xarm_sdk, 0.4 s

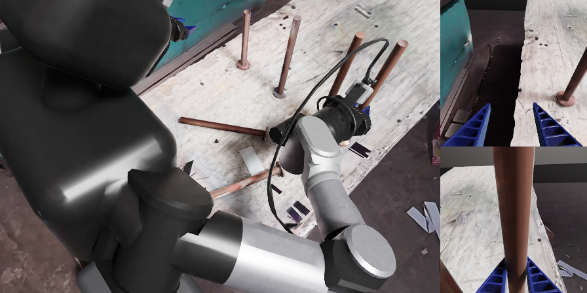R 596 -221 182, 97 0 -26, 0 -100 0, 22. L 455 345 184, 92 13 -37, 14 -99 -1, 51. Camera -13 -351 824, 33 39 -86, 75 -66 -1
right.set_servo_cartesian([596.0, -221.4, 181.7, 179.9, -75.2, 0.2])
right.set_gripper_position(180)
left.set_servo_cartesian([454.7, 344.7, 183.6, -178.0, -68.1, 6.1])
left.set_gripper_position(418)

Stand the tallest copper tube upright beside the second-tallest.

right.set_servo_cartesian([595.9, -222.6, 178.4, 180.3, -75.2, -0.2])
right.set_gripper_position(427)
left.set_servo_cartesian([442.9, 320.3, 169.0, -203.6, -57.8, 35.3])
left.set_gripper_position(430)
